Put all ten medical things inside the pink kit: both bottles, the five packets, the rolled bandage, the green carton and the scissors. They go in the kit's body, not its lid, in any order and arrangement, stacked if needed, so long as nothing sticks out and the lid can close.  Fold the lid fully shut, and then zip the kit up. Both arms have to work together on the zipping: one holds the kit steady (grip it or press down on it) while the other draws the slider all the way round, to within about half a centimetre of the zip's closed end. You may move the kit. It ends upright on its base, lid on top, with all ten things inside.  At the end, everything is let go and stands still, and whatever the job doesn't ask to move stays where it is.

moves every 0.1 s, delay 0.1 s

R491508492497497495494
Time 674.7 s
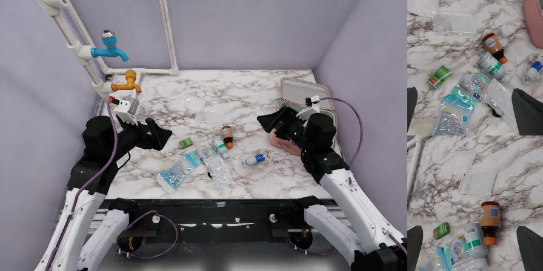C561 R554657359464527589576564511090 L460645343554529579583462458089

R481515485493493489494
R467528472488488480495
R460535465485485473500
R458539462484484467500
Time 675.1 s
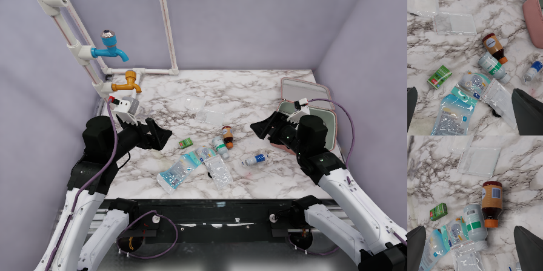C561 R545662353458538582580559514084 L460645343554530579583462458089

R461542462483485464500
R464545462483486462500
R466544462484486462500
R467543462485486462500
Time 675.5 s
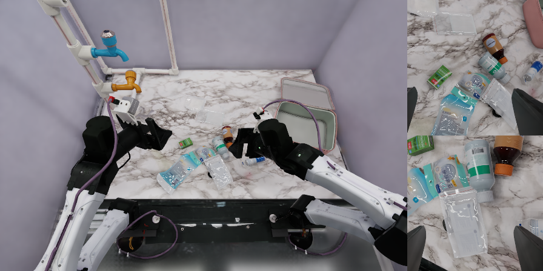C561 R528676339457566561590535526084 L460645343554530579583462458089

R467541462485486464500
R474544469488489470500
R481548476490492475500
R495544487495497484500
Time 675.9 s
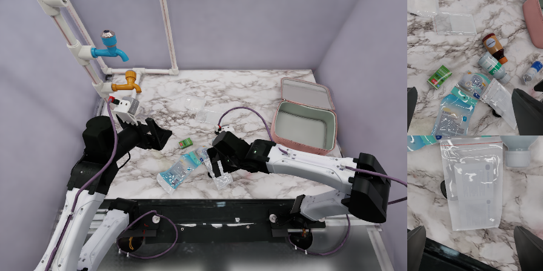C561 R515690326473587541591510540084 L460645343554530579583462458089

R500536496499500491500
R500517502502502497500
R500508504504502500500
R500503504503502499500
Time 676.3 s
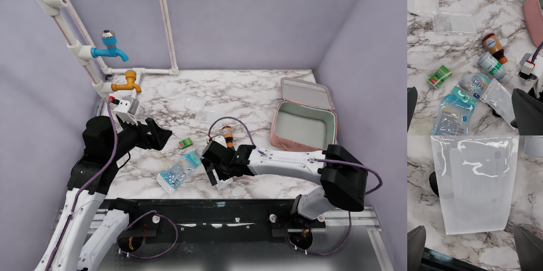C561 R514701323481592535591503542084 L460645343554530579583462458089

R501503503503501499500
R502502503503501498500
R502503502503501498500
R502503502
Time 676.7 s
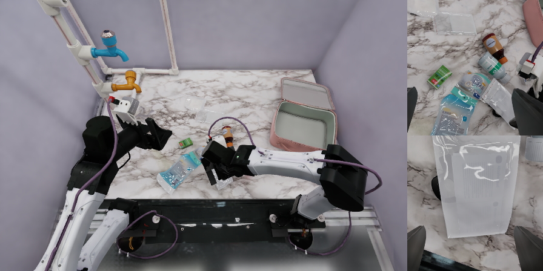C561 R514701324480591536591503542084 L460645343554530579583462458089

R502503501
R502502501
hold
hold
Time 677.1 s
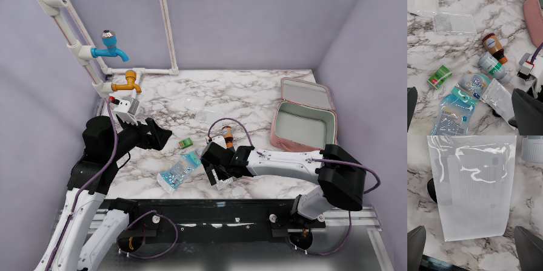C561 R514702324482591538591500541084 L460645343554530579583462458089

hold
hold
R502510499499498500500
R503520500499496500500
R503524500499496500500
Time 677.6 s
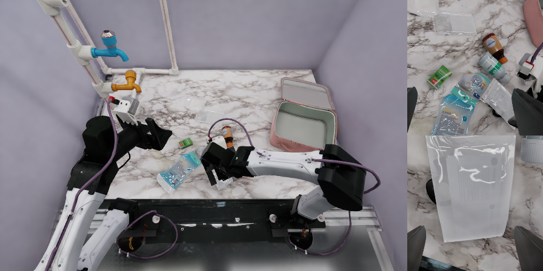C561 R515703324482591538591500541084 L460645343554530579583462458089

R501523501499496501500
R496516502500497502500
R493512503500497503500
R493507503500497503500
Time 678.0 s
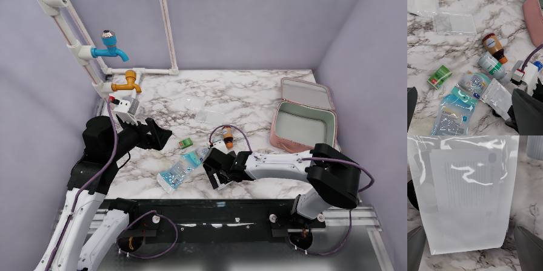C561 R516710323483591538590499543084 L460645343554530579583462458089

R496504502499497502500
R499504500
R500504499
R500504499498498500460
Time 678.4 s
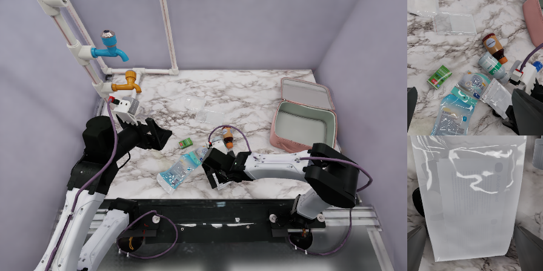C561 R515710324481590539590500543084 L460645343554530579583462458089

R500504499498498500460
R500504498498498500460
R502504497498499499476
R502504497498499500476
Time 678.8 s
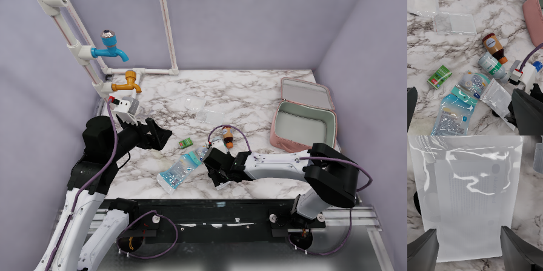C561 R515710325481590539590500544057 L460645343554530579583462458089

R502504497498500500476
R502504498
R502504498
R502504498
R502504498
R502491498
R502479498
R503461498
R502444497
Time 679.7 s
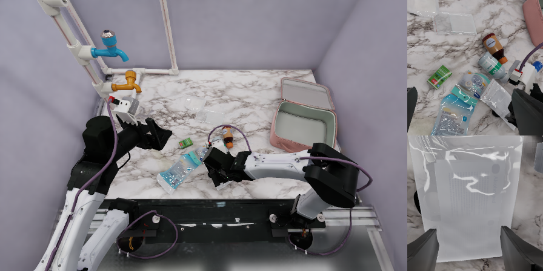C561 R515710324481591538589500545057 L460645343554530579583462458089

R499436500
R498438501
R503458498
R507475496
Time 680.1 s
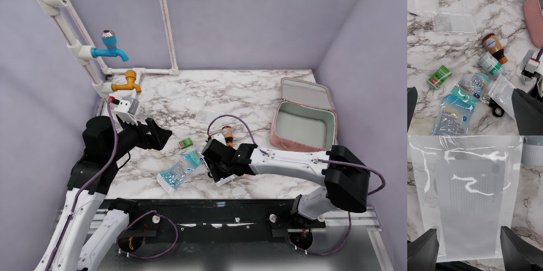C561 R514697325479590538589502545057 L460645343554530579583462458089

R506483497
R502483499
R499482500
R497483501501500503490
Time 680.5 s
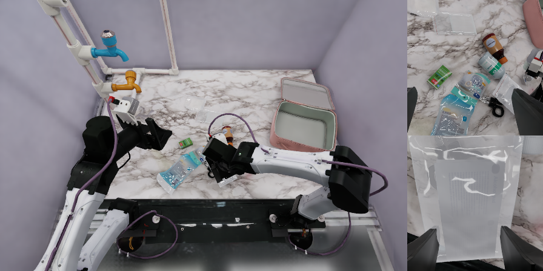C561 R516695324483592536589499545057 L460645343554530579583462458089

R497486502502500503490
R499492502
hold
R500502500
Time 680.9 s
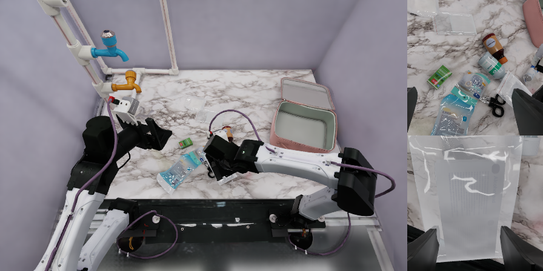C561 R515691324480591537589501545057 L460645343554530579583462458089

R500502500
R500502501
R500502501
R500502501
R500502500
R500502501
R500502501
R500502501
R512496508500504500490
R525490516500508500490
R545481528500513499490
R560472534500516499490
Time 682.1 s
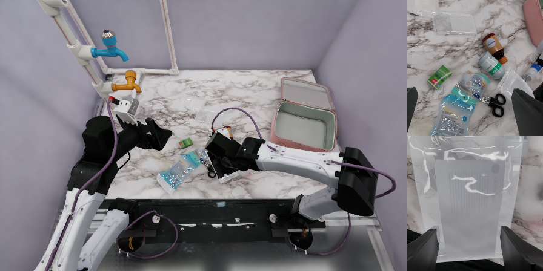C561 R518690327482591538592501540057 L460645343554530579583462458089

R569468535499516499490
R571468533499515499490
R569474533498514499490
R568479534498513499490
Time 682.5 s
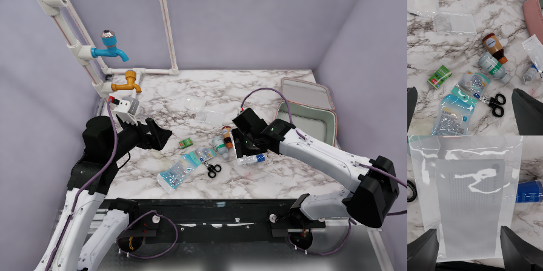C561 R539681341492590543599501517057 L460645343554530579583462458089

R567489535497513500490
R567495535498512500490
R565501537498512500490
R563505539498512500490
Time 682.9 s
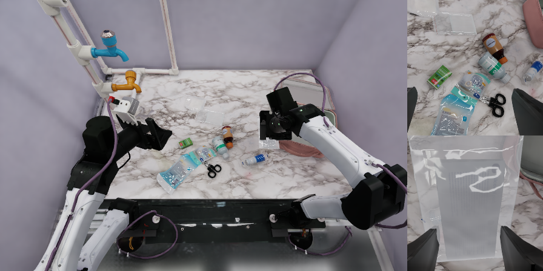C561 R563677353502590543600500494057 L460645343554530579583462458089

R561506544499512501490
R561504548501513502490
R552514545503511502490
R543525540503508502490
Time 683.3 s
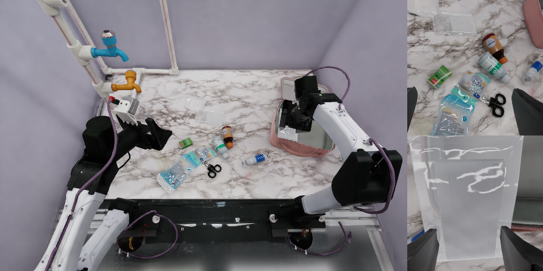C561 R585680365512592538597498474057 L460645343554530579583462458089

R522541526503503502490
R507551518503499502490
R497557511503497502490
R496560508503496501490
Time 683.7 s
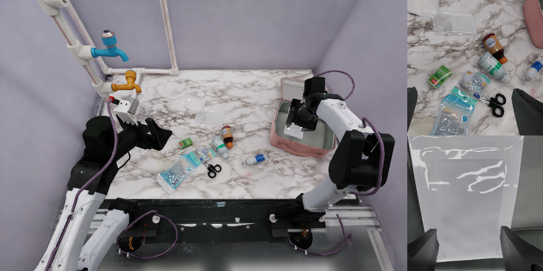C561 R594692371515592537594499466057 L460645343554530579583462458089

R496551510504497501490
R497541511505497501490
R496523512506497501490
R496511511506497501490
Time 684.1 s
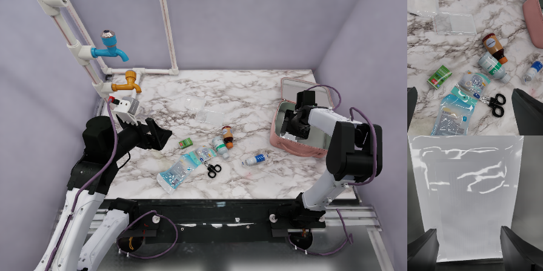C561 R594707370514592536594498466057 L460645343554530579583462458089

R496504508504497501514
R496504504502497501513
R495505501501497501512
R495505500500497502500
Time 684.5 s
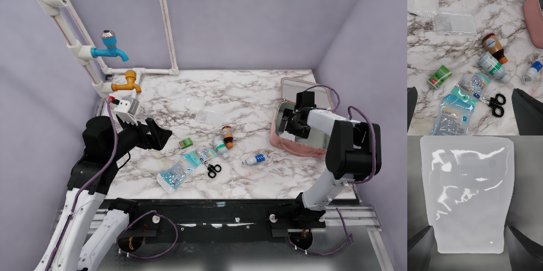C561 R595708373515591539594499466069 L460645343554530579583462458089

R495505499500497502500
R496505498
R497504498
R498502499
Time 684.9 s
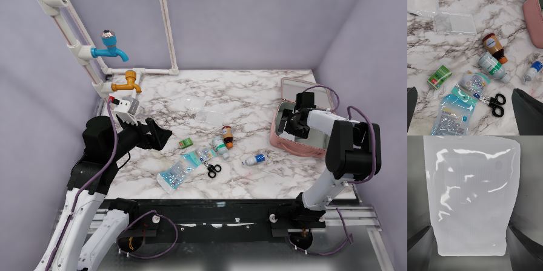C561 R594709373513591540595501468069 L460645343554530579583462458089

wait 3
R500484499
R500467499
R500443498
R501419501
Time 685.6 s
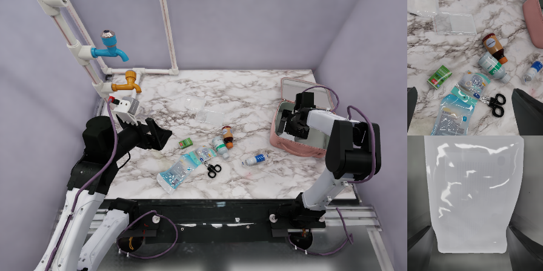C561 R593708372512592538595501469069 L460645343554530579583462458089

R489411499503492499520
R478416491502484499520
R454447477498468499515
R438473469495456499500
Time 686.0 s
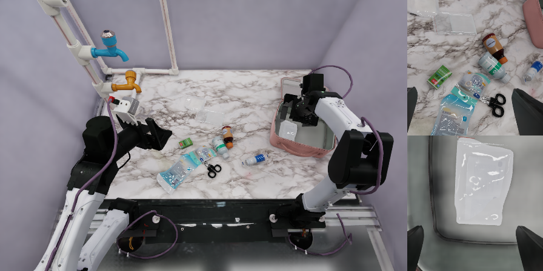C561 R590685376509589545597501477089 L460645343554530579583462458089

R428488468495447499500
R426492469497443499500
R427494470499442499500
R428493471500441499500
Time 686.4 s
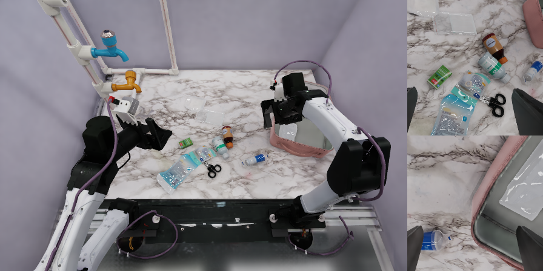C561 R568683370488591540596500528089 L460645343554530579583462458089

R428495473501441500500
R428497474501441500500
R428501477500441501500
R427504480500441501500
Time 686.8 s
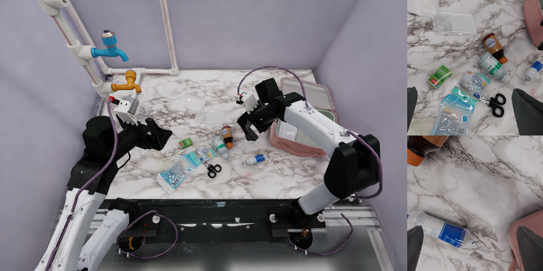C561 R544684362469591527564499577089 L460645343554530579583462458089

R427505480500441501500
R427505479500441501500
R428504478500440502500
R429505477499440502500
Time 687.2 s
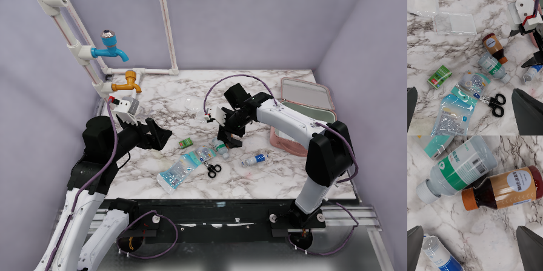C561 R520688358460592505511499599089 L460645343554530579583462458089

R439514478499446501500
R448523478498451501500
R470530481497467500500
R487531487497480500500
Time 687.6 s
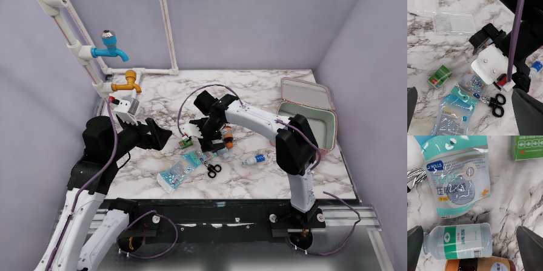C561 R498696354462591486459497591089 L460645343554530579583462458089

R498517493497490501500
R502505496498496502500
R500498498498498502500
R501497497497499502500
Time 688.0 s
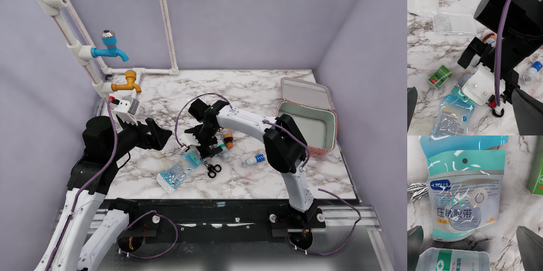C561 R496703352466592480448499585089 L460645343554530579583462458089

R502496497497500501500
R502496496497500501500
R502497497497500501500
R502497497
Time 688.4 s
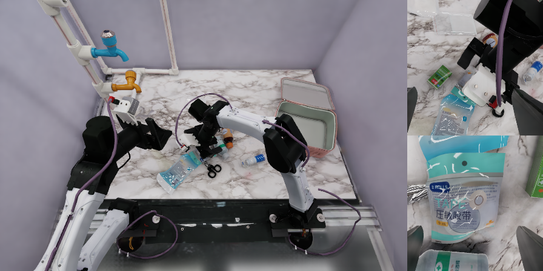C561 R496703352465591480447499585089 L460645343554530579583462458089

R502497497
R502497499
R503498500
R502498500
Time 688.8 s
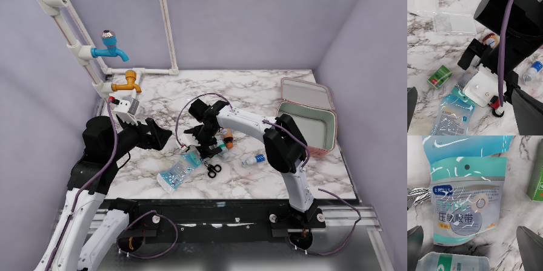C561 R496703351464591478447499585089 L460645343554530579583462458089

R501498501
R500498501
R500498501
R499498501
R499498501
R499498501
R499498501
R499498501
R499498501
R501508500501503500500
R503519500501506500500
R503524500500506500500
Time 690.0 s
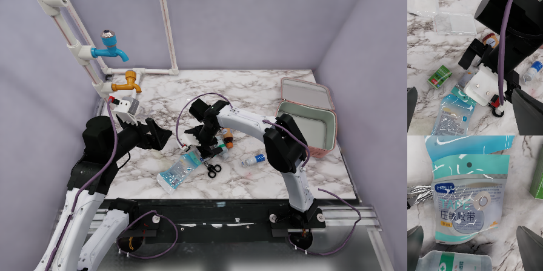C561 R497703351465591477447501585089 L460645343554530579583462458089

R502524501501505500500
R497517505502504501500
R497517506502504501500
R500516504501503500500
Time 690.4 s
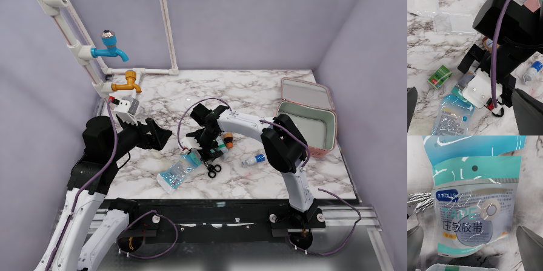C561 R497708350464591478449501586089 L460645343554530579583462458089

R501515502500503499500
R502514501500503499500
R503513501499503499500
R503513500499503498500
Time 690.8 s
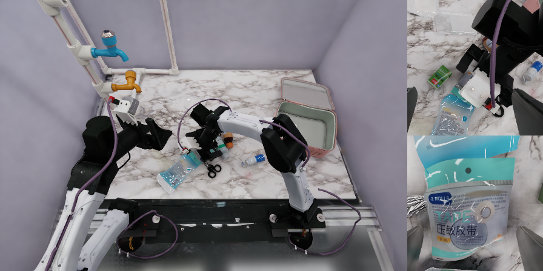C561 R496709351462590479449499586089 L460645343554530579583462458089

R503512500499503498500
R503511500499502498500
R503510499
R502508499
